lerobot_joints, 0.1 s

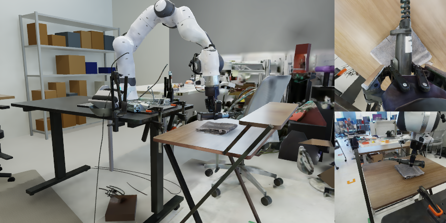R joints 28 45 -27 -113 46 151 97, 604 12 71, 7 8 -99, 77 -63 0, 50. Camera 1121 -1170 320, -56 81 -17, 82 57 0
{"j1.pos": 28.3, "j2.pos": 44.6, "j3.pos": -26.8, "j4.pos": -112.8, "j5.pos": 46.1, "j6.pos": 150.7, "j7.pos": 97.5, "grip.pos": 56}

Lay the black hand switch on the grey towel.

{"j1.pos": 26.6, "j2.pos": 47.3, "j3.pos": -25.4, "j4.pos": -109.4, "j5.pos": 48.2, "j6.pos": 150.8, "j7.pos": 98.4, "grip.pos": 10}
